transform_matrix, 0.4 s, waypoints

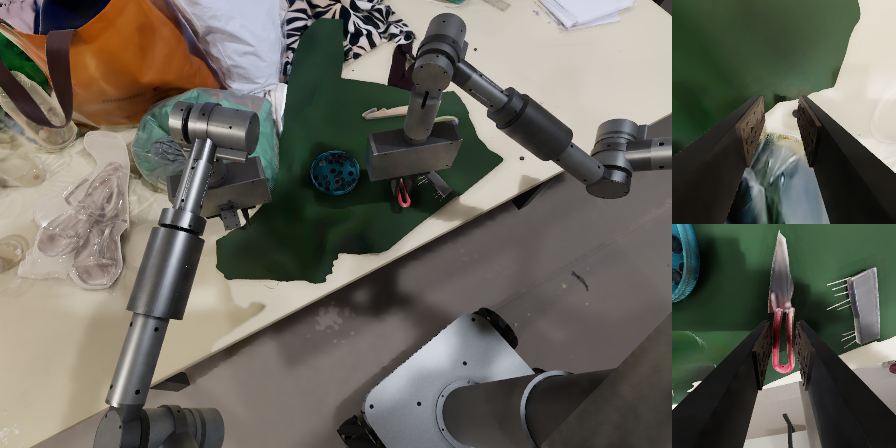R 513 -50 51, -1 -1 -100, -44 -90 1, 20. L 649 247 48, 2 -1 -100, 37 93 -1, 28. Base. Camera 271 297 750, 33 -25 -91, -60 -80 0
right matrix: 0.897 -0.443 -0.008 0.513 -0.443 -0.897 -0.006 -0.050 -0.005 0.009 -1.000 0.051; gripper: 0.020
left matrix: -0.927 0.374 0.016 0.649 0.374 0.927 -0.012 0.247 -0.020 -0.005 -1.000 0.048; gripper: 0.028
base: 0.000 0.000 0.000

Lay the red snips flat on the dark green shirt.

right matrix: 0.897 -0.443 -0.008 0.512 -0.443 -0.897 -0.006 -0.042 -0.005 0.009 -1.000 0.050; gripper: 0.013
left matrix: -0.925 0.379 0.013 0.652 0.379 0.926 -0.009 0.253 -0.016 -0.004 -1.000 0.047
base: 0.000 0.000 0.001
